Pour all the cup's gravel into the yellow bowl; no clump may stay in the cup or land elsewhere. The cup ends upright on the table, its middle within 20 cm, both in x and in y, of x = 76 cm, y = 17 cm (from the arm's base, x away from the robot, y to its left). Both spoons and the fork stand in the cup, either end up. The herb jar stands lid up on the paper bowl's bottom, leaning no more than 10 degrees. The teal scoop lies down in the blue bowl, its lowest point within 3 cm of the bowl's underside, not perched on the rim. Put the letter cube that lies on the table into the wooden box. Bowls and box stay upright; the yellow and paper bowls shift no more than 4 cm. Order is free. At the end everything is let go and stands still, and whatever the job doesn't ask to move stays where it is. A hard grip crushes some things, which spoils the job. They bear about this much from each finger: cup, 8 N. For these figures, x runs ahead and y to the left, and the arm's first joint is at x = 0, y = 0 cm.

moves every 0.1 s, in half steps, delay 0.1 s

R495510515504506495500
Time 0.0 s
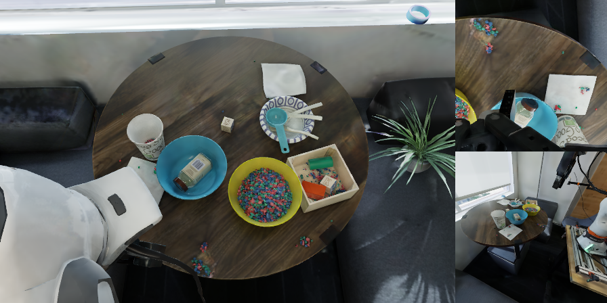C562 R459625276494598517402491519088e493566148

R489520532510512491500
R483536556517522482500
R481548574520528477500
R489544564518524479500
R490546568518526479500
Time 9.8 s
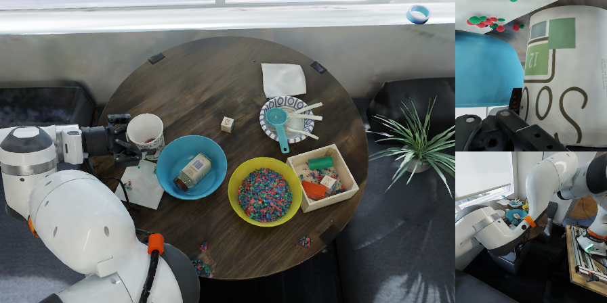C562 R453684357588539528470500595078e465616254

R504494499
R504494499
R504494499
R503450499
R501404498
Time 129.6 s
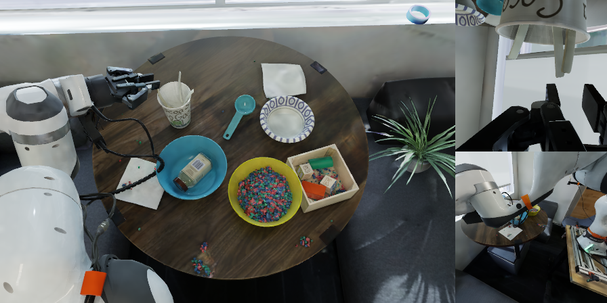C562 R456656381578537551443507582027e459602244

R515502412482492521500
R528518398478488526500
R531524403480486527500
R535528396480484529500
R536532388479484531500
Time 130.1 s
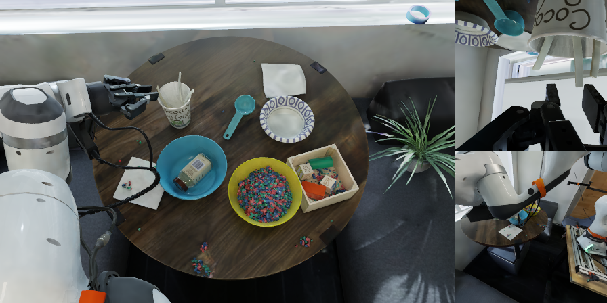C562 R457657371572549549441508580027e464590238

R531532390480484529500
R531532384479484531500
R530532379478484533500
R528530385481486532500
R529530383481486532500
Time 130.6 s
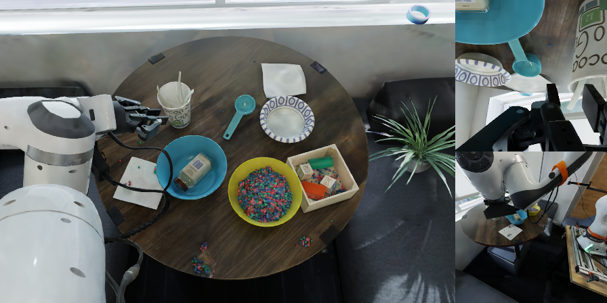C562 R462663357560566545434508575027e474576228

R530530381481484532500
R526528386483486530500
R526524393485486526500
R521520401488488523500
R517516413489490521500
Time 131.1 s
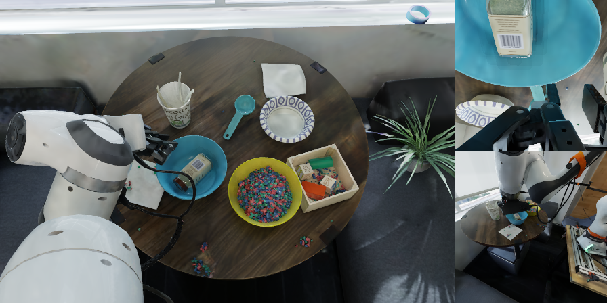C562 R468669342544581539429505570027e483567217

R511514424492490518500
R510510434494492517500
R505508447496494511500
R506506451496494511500
R504506457499494510500
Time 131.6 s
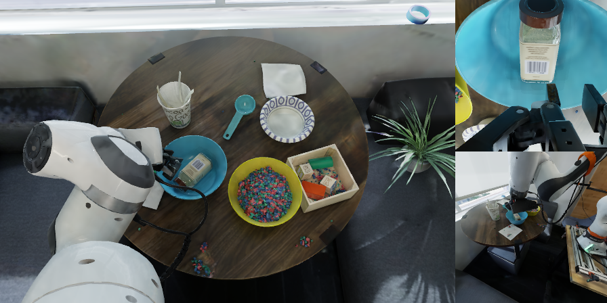C562 R470671335537586536427504568027e486564212

R504506457499494510500
R506506458499496510500
R507504456498496512500
R505502461499496510500
R505498468500496506500
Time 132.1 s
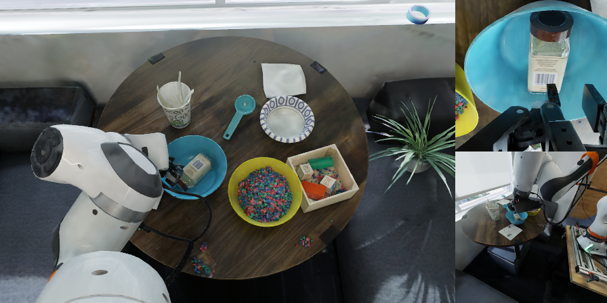C562 R470672331534588534425503567027e487563210

R503498473501496504500
R500498475
R499500477
R499500477
R501498479
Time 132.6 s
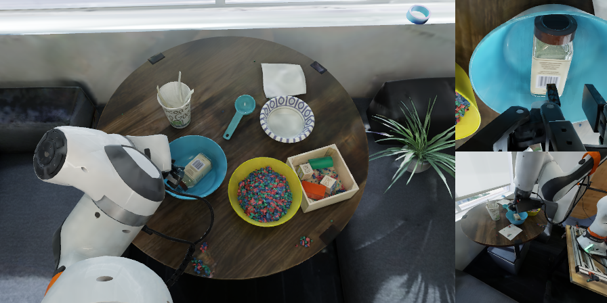C562 R471672330532588534425502566027e488563208

R501498484
R501498490
R499500496
hold
R499502504
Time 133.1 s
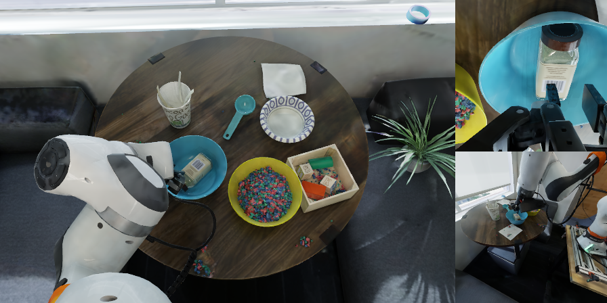C562 R471672327531589535424501565027e489562205

R498502506
R500502506
R500502506
R500502506
R498502506
R498502506
R498502506
R504516512500502500534
R509530518500504500534
R518552527502506501531
R525568534502508501522
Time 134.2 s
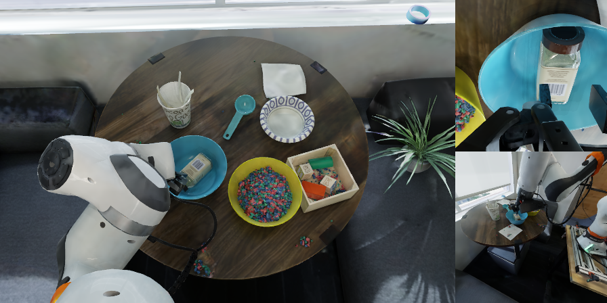C562 R471674327530589534424501565042e489562207

R523556531503508499513
R525554534503506497500
R522546535505504497500
R519538532506504496500
R520534528506502496500
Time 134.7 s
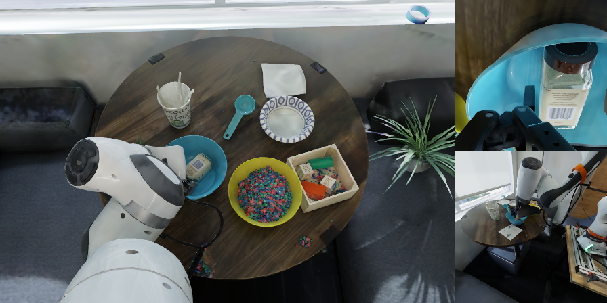C562 R475685331530590532426501567060e488565215

R517528525506502496500
R515524524505502497500
R514518522505502497500
R514516520505502497500
R514514520506502496500
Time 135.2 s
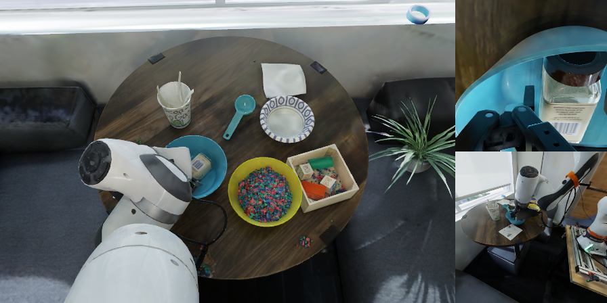C562 R476690333530590532426500568060e487568219

R515514518506502496500
R513516517506502496500
R512510515506502496500
R510506514505502497500
R509500511505502497500
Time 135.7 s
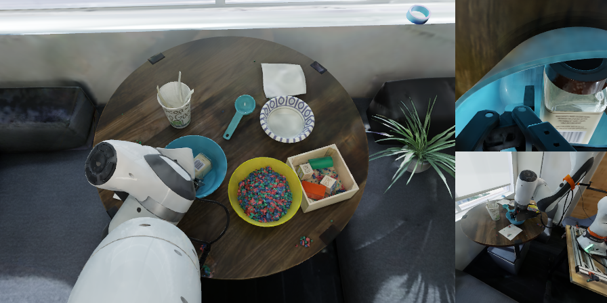C562 R478693334530590532426501568060e487569222

R507498511505502497500
R508498509505502497500
R508498509505502497500
R506498508
R503500505
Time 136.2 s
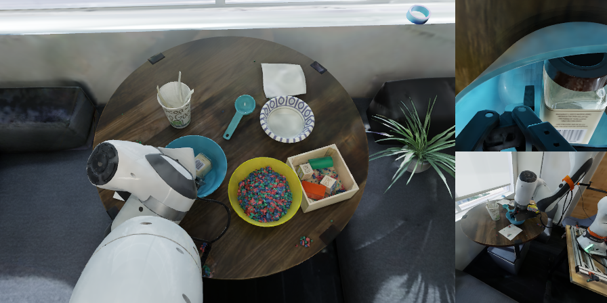C562 R478693335531589533427500568060e487569222

hold
hold
hold
hold
hold
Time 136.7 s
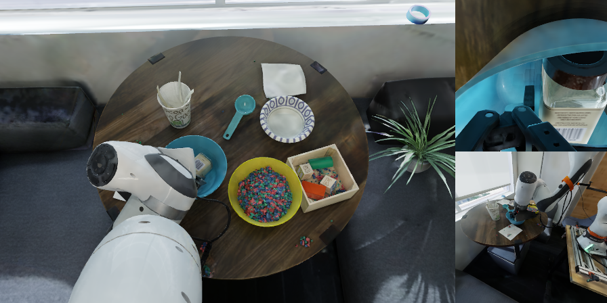C562 R478693336531589534427499568060e487569222

hold
hold
R503498499499500497460
R501498498498500499460
R501498498498500499460
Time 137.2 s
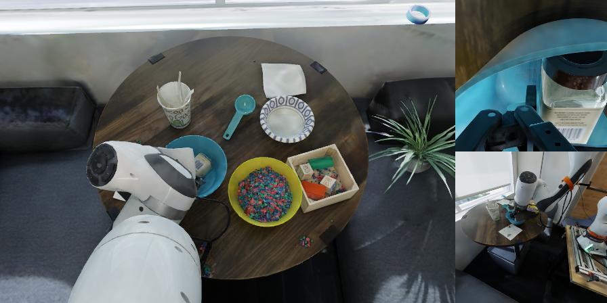C562 R478693336531589534427499568053e487569222

R501500498498500499460
R501500498498500499460
R501500498498500499460
R501500498498500499460
hold
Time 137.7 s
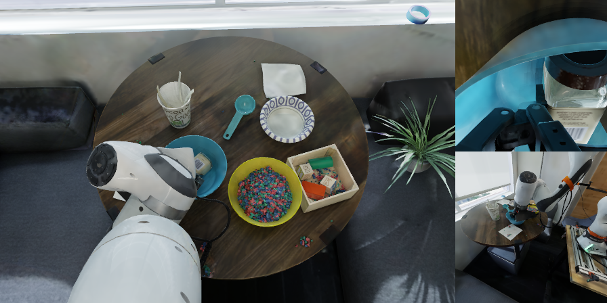C562 R478693336531589534427500568044e487569222

hold
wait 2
R500484500
R498468499
R498434499
R496404499
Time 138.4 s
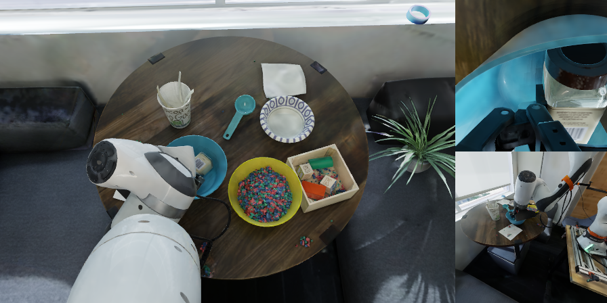C562 R479692336532589533427501568044e487569222

R497380495
R499370491
R500390487
R502412488
R502446488
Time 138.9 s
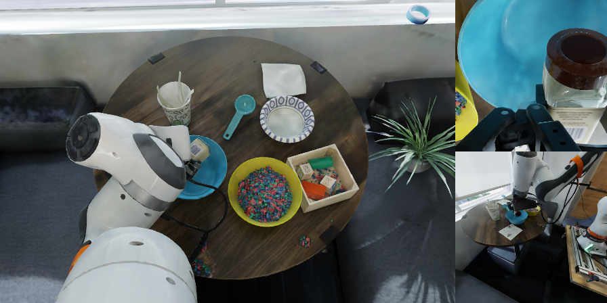C562 R478675337532589533427501569044e488565215

R503470491
R503486492
R502490494
R502490494
R502490494
R502490494
R502490494
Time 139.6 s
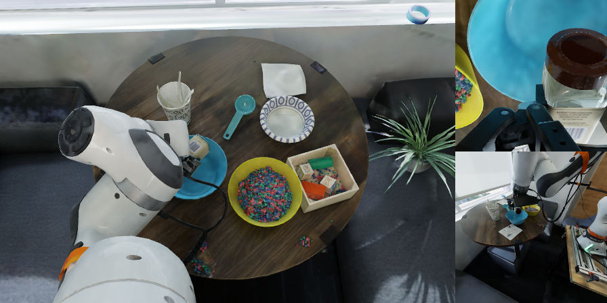C562 R478670337532589533427501568044e489564212

R502494494
R502498494
R502502494
R502504494
R501504496
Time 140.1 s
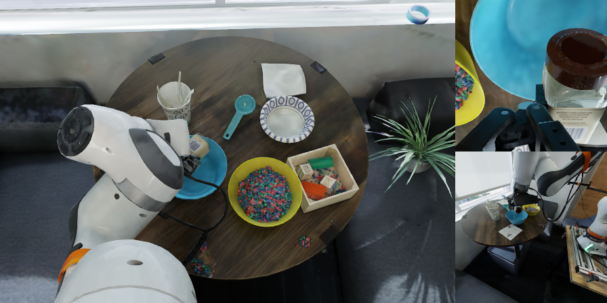C562 R479669336532589533427500568044e489563211

hold
hold
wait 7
R509498510501504509490
R521494518501510517490
R537492527499518529490
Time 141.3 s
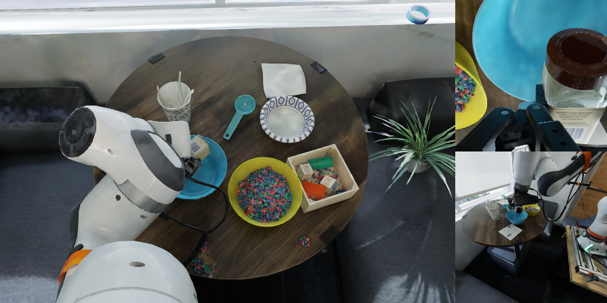C562 R479670336530589533428499569044e490563210

R553488537496524537490
R561484546497526541490
R560484552496528543490
R559490556496528543490
R556496559496528543490
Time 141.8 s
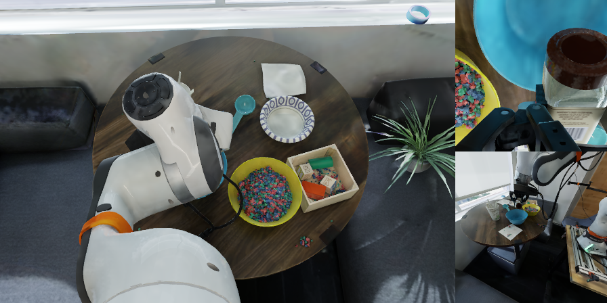C562 R490666340509596527444483581044e494564212

R556504559494528542490
R554510558492528542490
R555512557490528543490
R552512558490528543490
R552510558489528545490
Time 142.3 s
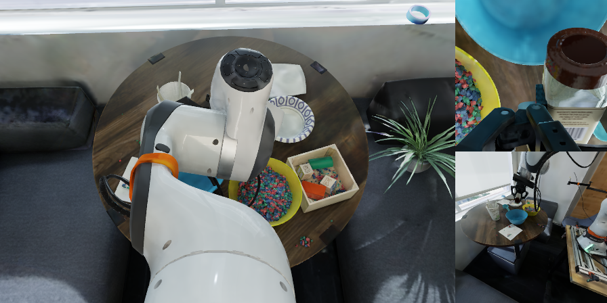C562 R500665346489596526465472589044e497566217

R552512560489528545490
R552512560488528547490
R553514560490528547490
R553514560490528547490
R553516560490526547490
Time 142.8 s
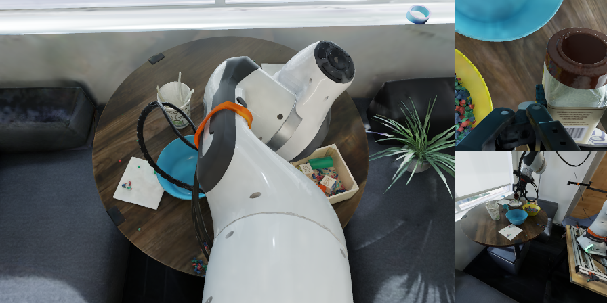C562 R511665353466590527491469595044e504571225

R552516560490526547490
R549516561490526549490
R549516561490526549490
R551518562490528549490
R551518562489530551490
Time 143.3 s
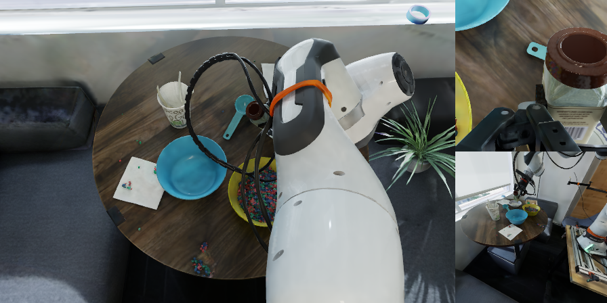C562 R522665360447578532516472595044e513579233

R552518560487530551490
R550516559486530552490
R550516557486528552490
R550524557486528552490
R553530556486528552490
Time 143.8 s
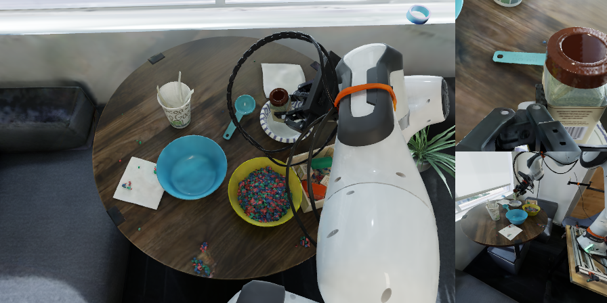C562 R534666368433561542541483590044e524589239

R540552550487522544490
R528568541490516535490
R511562531490510524490
R499560523492504518490
R492552516492502512490
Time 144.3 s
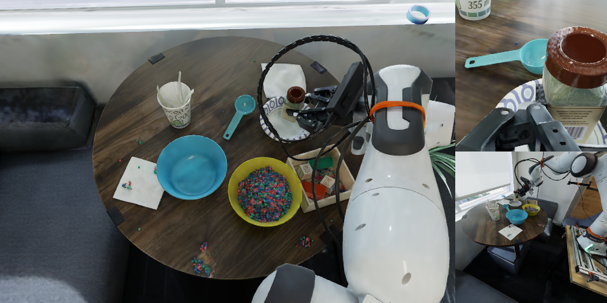C562 R542673374428548549554495584044e532600244

R491548514492500510490
R492546510493500508490
R492538510494500506490
R493536508494500506490
R493536508494500506490
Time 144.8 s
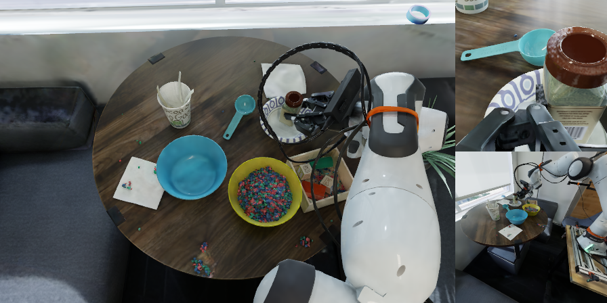C562 R541679375427548549554497584044e533604245

R495536509496500507490
R495534509496500505490
R495534509496500505490
R495536509496500505490
R495534509496500505490
